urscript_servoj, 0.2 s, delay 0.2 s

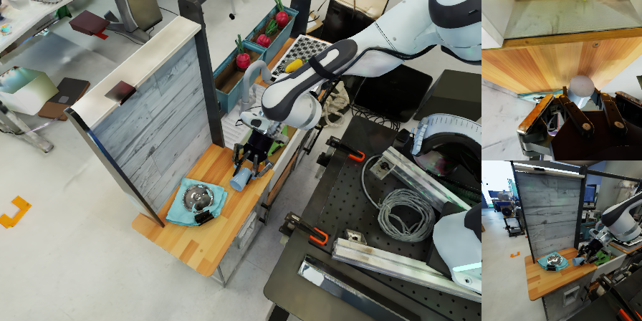R joints -54 81 41 -102 -4 149 -120, 550 49 28, 3 74 -67, -100 3 -1, 44. Camera 316 408 848, 29 -43 -86, -83 -55 0
servoj([-0.9492, 1.4120, 0.7225, -1.7774, -0.0651, 2.5926, -2.0942])
rq_move(123)

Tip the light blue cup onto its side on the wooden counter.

servoj([-0.9260, 1.4161, 0.7050, -1.7774, -0.0769, 2.5963, -2.0925])
rq_move(225)
